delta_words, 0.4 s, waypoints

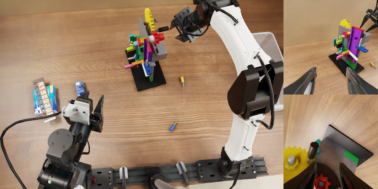R 116 693 516, -40 87 29, 55 48 -68, 34. L -144 645 248, 26 14 96, 97 0 -26, 44. Camera 891, -1 93 37, 100 1 0

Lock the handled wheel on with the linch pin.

R right 45 down 59 near 50 tipnear 1 ccw 30 tipright 13 close 1 L right 0 tipaway 0 open 1
